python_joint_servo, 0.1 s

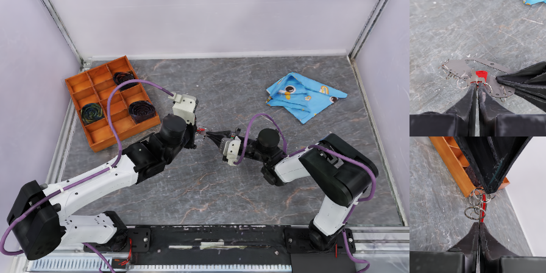R joints 37 100 29 73 -35 -40, 289 21 151, 29 96 3, 71 -24 66, 2. L joints -48 70 46 -2 -22 -14, 294 68 188, 83 -36 -42, -36 -93 6, 2. Camera -164 2 955, 49 4 -87, 1 -100 -4
right.servo_j([0.653, 1.752, 0.504, 1.278, -0.614, -0.705])
right.gripper.move(0.002)
left.servo_j([-0.831, 1.221, 0.800, -0.039, -0.387, -0.250])
left.gripper.move(0.002)

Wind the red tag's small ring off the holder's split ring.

right.servo_j([0.643, 1.788, 0.504, 1.259, -0.599, -0.734])
right.gripper.move(0.000)
left.servo_j([-0.783, 1.233, 0.890, -0.178, -0.300, -0.272])
left.gripper.move(0.000)
